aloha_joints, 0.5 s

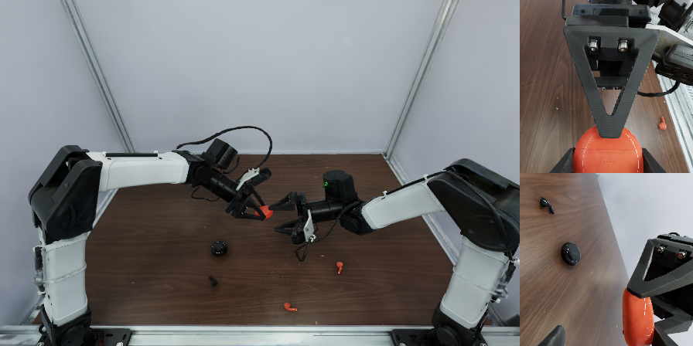R joints 36 103 45 35 -52 -89, 266 -42 128, 0 97 -24, 31 23 92, 66. L joints -40 114 85 -28 51 28, 276 -2 146, -23 -82 -52, -95 7 32, 50. Camera -173 -3 655, 77 1 -64, 0 -100 -1
[-0.699, 1.984, 1.487, -0.491, 0.889, 0.484, 0.52, 0.636, 1.804, 0.789, 0.619, -0.901, -1.561, 0.70]

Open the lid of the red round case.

[-0.700, 1.984, 1.487, -0.484, 0.889, 0.484, 0.40, 0.638, 1.812, 0.736, 0.705, -0.875, -1.542, 0.69]
